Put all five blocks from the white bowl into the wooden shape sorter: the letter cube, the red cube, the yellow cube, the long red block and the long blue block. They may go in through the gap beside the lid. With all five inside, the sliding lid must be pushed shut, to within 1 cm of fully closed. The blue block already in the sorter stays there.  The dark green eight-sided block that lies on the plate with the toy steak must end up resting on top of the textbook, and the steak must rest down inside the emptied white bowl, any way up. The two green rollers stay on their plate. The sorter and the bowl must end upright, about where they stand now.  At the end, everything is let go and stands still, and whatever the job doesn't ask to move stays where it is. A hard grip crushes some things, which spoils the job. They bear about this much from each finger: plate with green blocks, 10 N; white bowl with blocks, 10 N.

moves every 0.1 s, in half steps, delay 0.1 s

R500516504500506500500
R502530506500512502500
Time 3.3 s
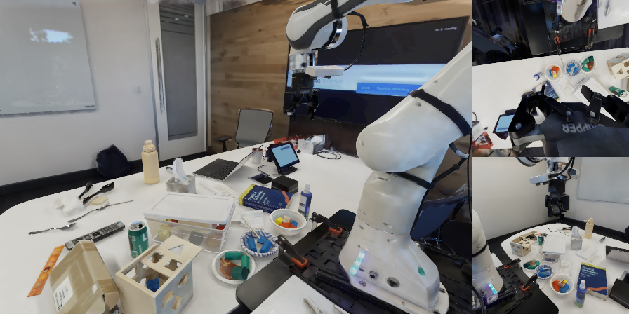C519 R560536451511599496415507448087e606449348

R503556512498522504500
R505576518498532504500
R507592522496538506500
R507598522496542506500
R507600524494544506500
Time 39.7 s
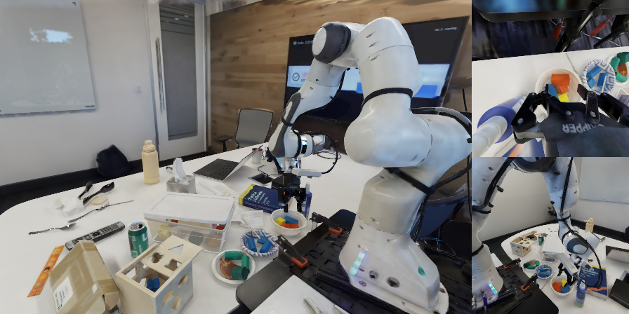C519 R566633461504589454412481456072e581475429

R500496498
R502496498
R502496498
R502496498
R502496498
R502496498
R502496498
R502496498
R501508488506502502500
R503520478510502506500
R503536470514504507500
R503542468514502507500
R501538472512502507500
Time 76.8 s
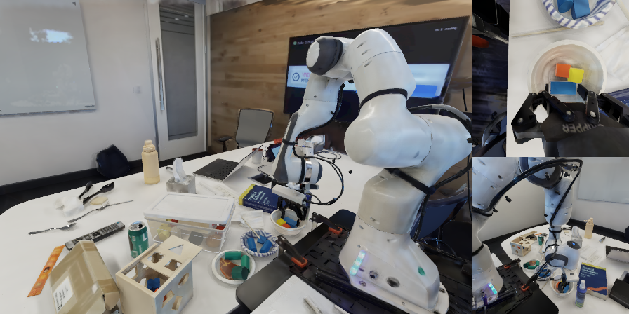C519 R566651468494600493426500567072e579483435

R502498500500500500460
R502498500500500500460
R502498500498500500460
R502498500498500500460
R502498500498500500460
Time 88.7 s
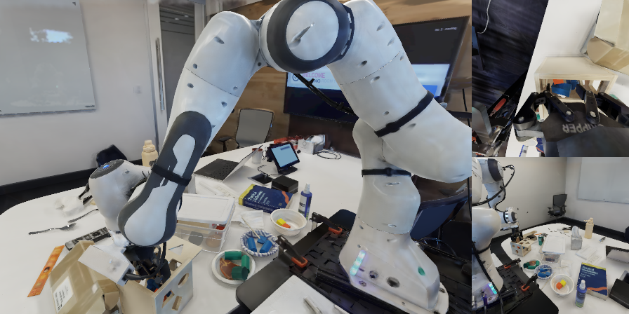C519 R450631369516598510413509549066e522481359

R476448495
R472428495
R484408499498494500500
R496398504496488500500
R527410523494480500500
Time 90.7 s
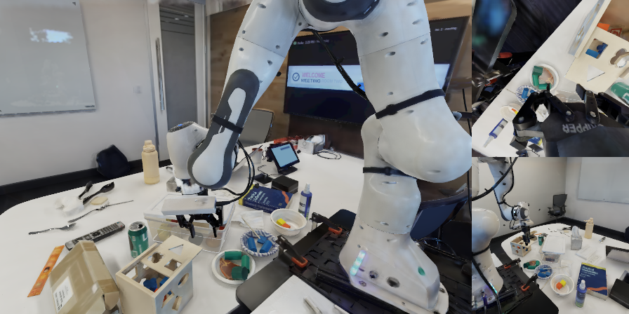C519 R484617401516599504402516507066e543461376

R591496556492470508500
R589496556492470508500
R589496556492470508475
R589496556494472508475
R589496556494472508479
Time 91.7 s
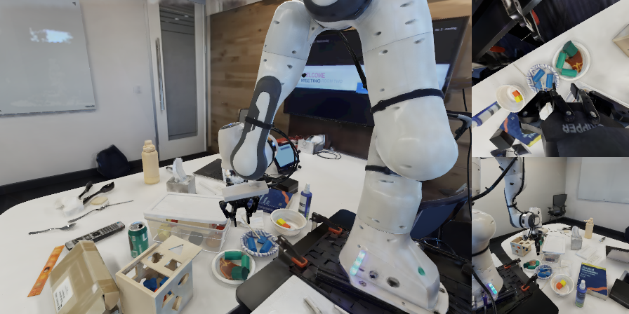C519 R512621423514599500403514479041e551458389

R583500554494472510500
R583502554496472510500
R581504554496472510500
R580506552496472508500
R578510553496470508500
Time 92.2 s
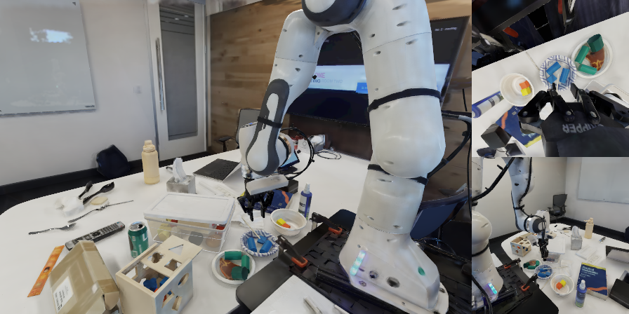C519 R527622435513599498407511465041e557458396

R576512551496470508500
R574516551496470510500
R572518551496472510500
R570518553496472510500
R569518555496472508500
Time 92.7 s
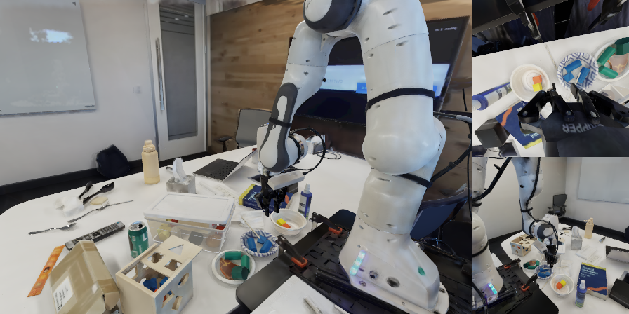C519 R544625447512599495414508450041e563460405

R563520557496472508500
R554520554498474508500
R540520542498478508500
R529524533500480508500
R519526525500482508500
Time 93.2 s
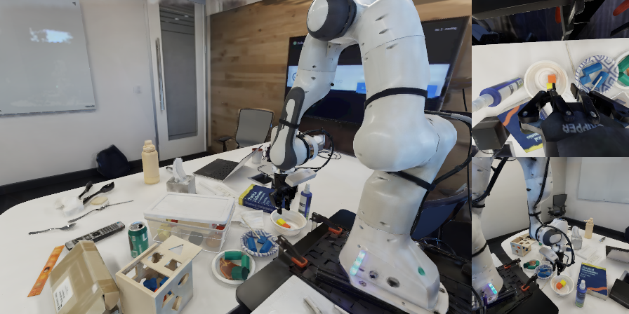C519 R555628455511599494419505441041e569462412

R513526521500484508500
R509524520502486508500
R507520518502488508500
R503516514502490508500
R500514510502492508500
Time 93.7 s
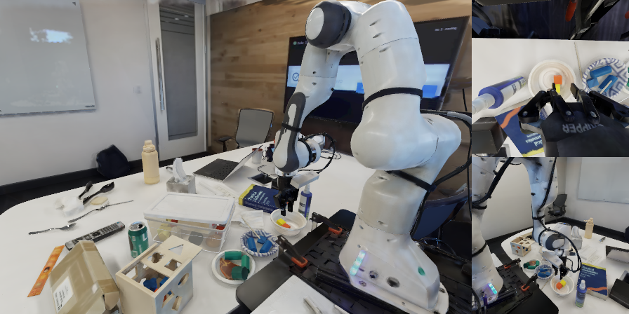C519 R559632458511599493423503436041e570466418

R496516508504492506500
R496518506504494506500
R496518506504494506500
R496514506504494506500
R496508508504494506500
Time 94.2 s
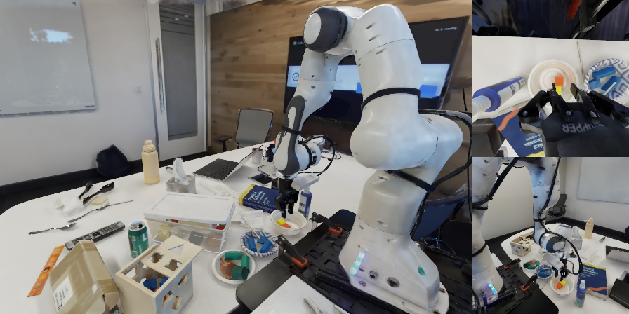C519 R560635459510599492424503436041e570468420

R498504508504494506500
R498500506504494506500
R498498506504494506500
R498498506504494506500
R498500502504496506500
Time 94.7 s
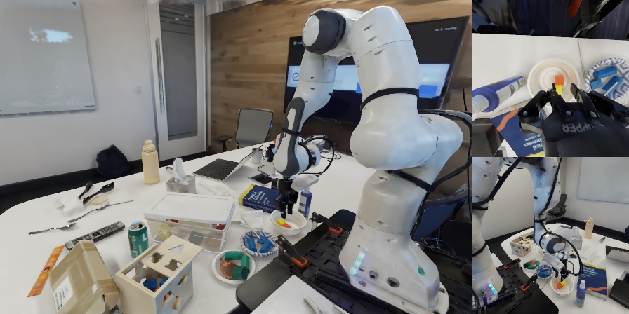C519 R559635460510599493424503435041e570469421

R500500498
R498500492
R498498490
R498496492
R498496496
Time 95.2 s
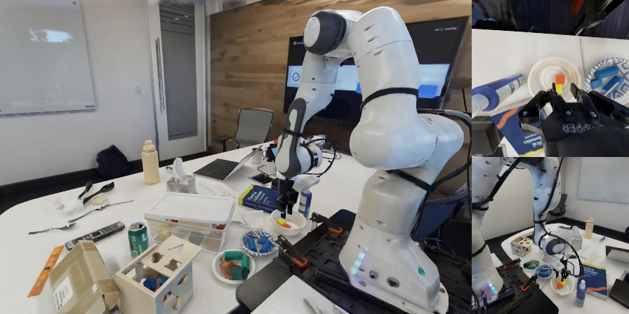C519 R559636460508600495425502434041e571469421

R500496500
R500496500
R502496500
R502510500
R502526500498500500500
R504544500
R504556500496500502500
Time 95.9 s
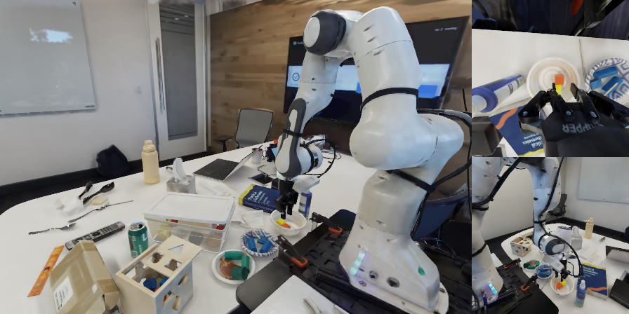C519 R559637459507600494425502434041e571470422

R502556504
R502556508
R501550512
R497544512
R497540512
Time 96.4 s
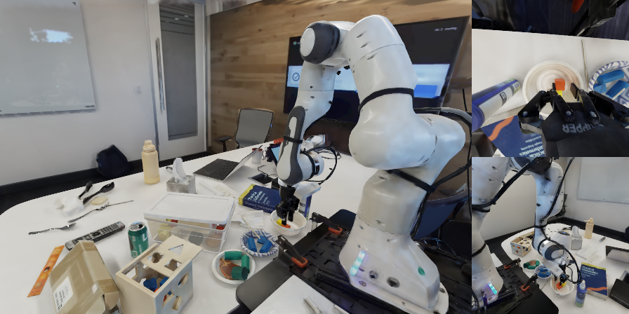C519 R560644457506600493425500434041e570475427

R497538512
R499538512
R498538510
R500532510
R501526512
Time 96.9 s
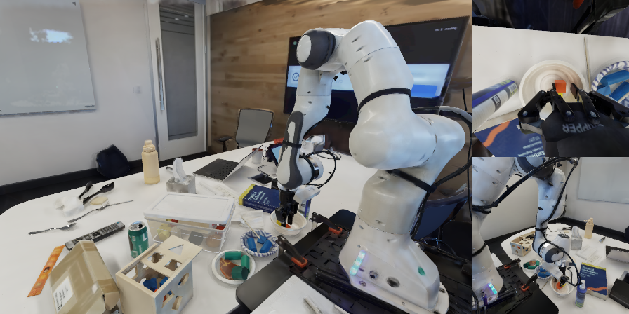C519 R560647457506600493425500434041e569478429

R501520512
R501518512
R501516512
R501516512
R500514510
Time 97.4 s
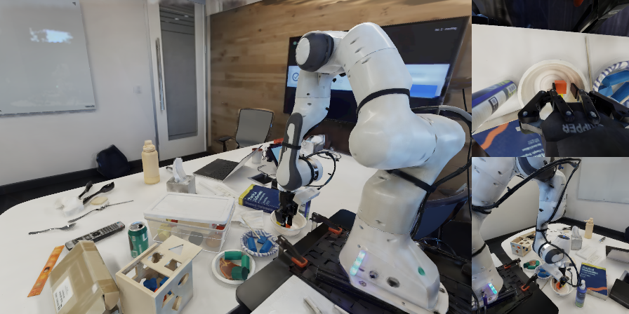C519 R560649458506600493425499434041e569480430

R502512508
R502506504
hold
hold
hold
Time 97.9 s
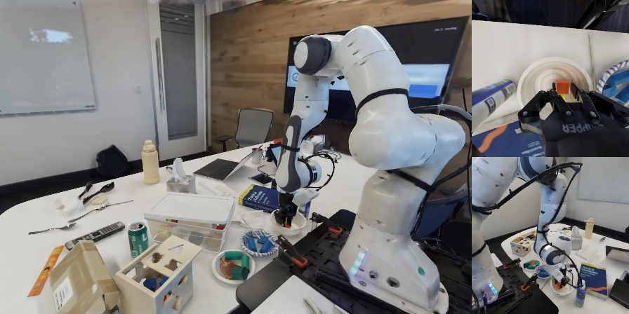C519 R560650459506600493425500434041e569482431

hold
R500496498
hold
hold
hold
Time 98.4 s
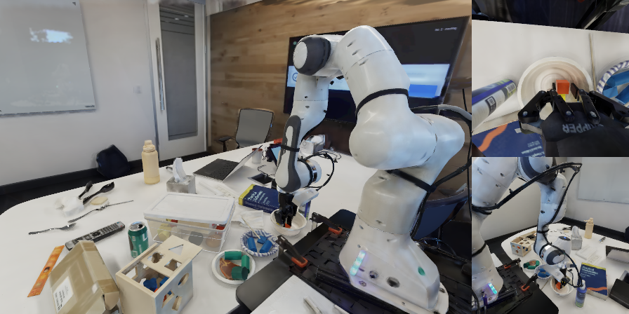C519 R560650459507600493426500433041e568482431

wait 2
R500496498500502500460
R500496498500502500460
R500496498500502500463
R500496498500502500472
R500496498500502500472
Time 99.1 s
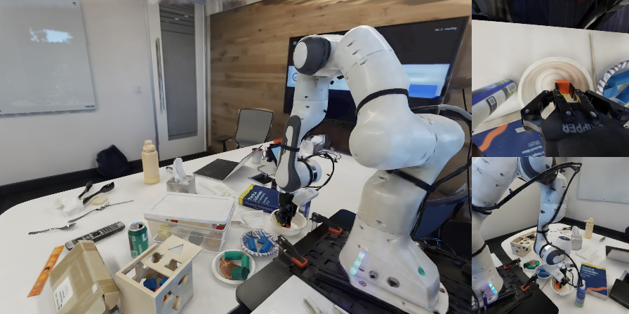C519 R560650459507600493426500433028e568481431

R500498498500502500472
R502482496
R504468494
R506450492
R508436490
R509428486
R513424483
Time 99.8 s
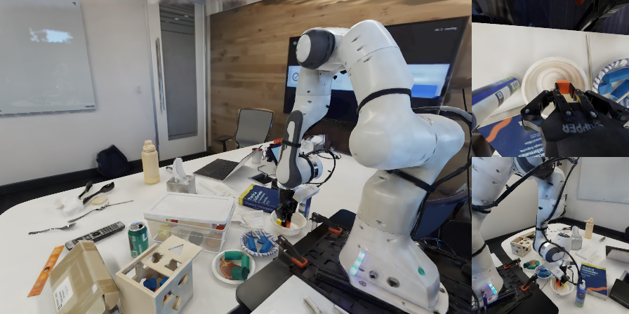C519 R560645459506600495425501433028e569477428

R511420481498504498490
R511416479498508498490
R495416468498516498490
R480416457500524500490
R455434442500526500490
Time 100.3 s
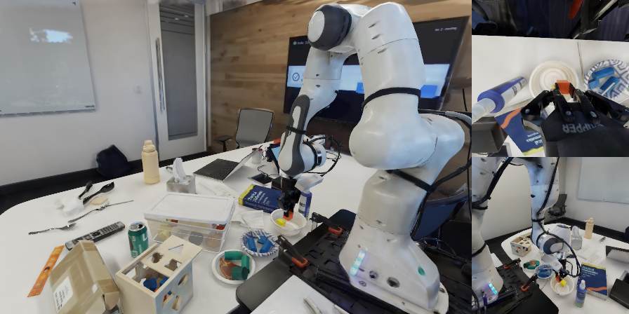C519 R560630457506600496422502438028e572465417

R437450431500526500490
R425466425500526498490
R421474425500526498490
R423478429500526498490
R427480433502526498490
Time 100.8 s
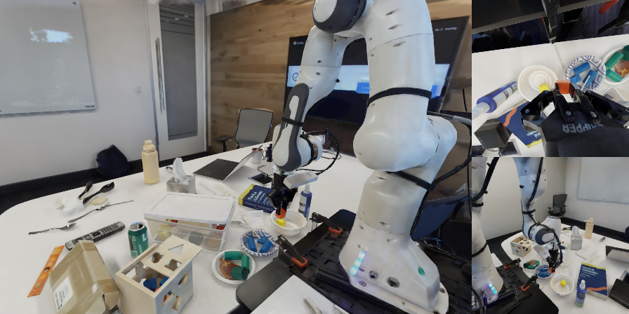C519 R548624446505600497414503449028e569459407

R431480437502526498490
R431480439502528498490
R431480439502528498490
R431480441502526498490
R433480441502526498490
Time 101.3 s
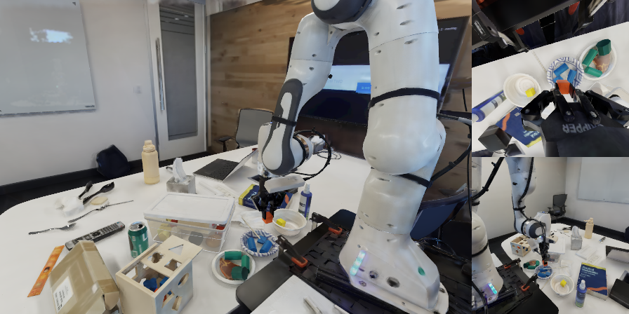C519 R533621434505600498407504463028e563456398

R433480441502526498490
R433480441502526498490
R433480439502526496490
R433480441502526496490
R429480443500526496490
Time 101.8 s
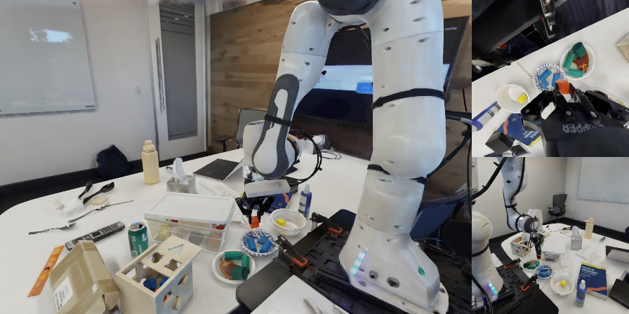C519 R520618422504600500403504477028e559455390

R426480447502526498490
R424482449502526498490
R422484447502526498490
R422484447502526496490
R422484447502526496490
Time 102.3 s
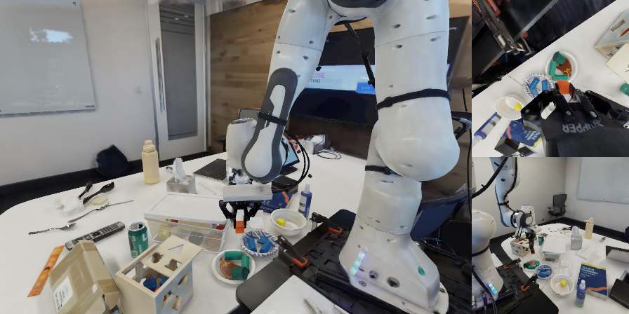C519 R505615409503600502400503493028e557454382

R420484450502526496490
R420486450502526496490
R420488450502526496490
R420490448502526496490
R418492448502526496490
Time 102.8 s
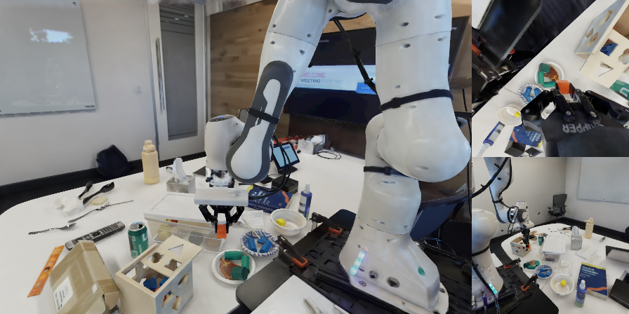C519 R492611399502600503400502506028e555454377

R418496448502526496490
R416498446502526494490
R416500446502526494490
R414502446502524494490
R413502444502524496490
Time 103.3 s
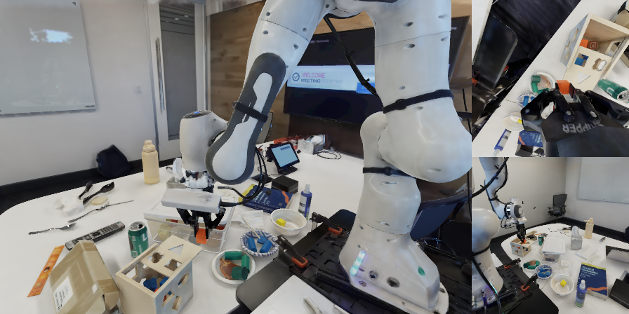C519 R478607388502600505402501521028e552455372

R413504444502524496490
R413504442502526496490
R411504442502526494490
R416504446502524494490
R424506451502520494490
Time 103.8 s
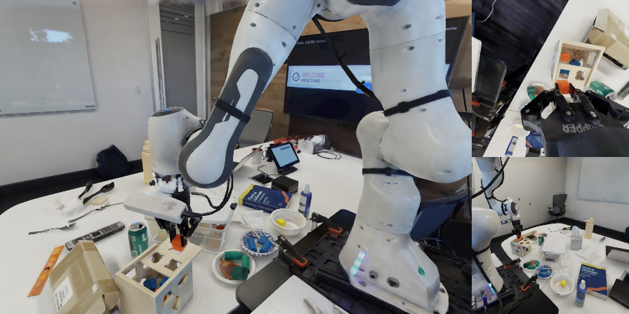C519 R464605377501600506406499534028e547458368

R434508459500518494490
R453512474500514494490
R461514480500512494490
R465514482500510494490
R467512481500510494490
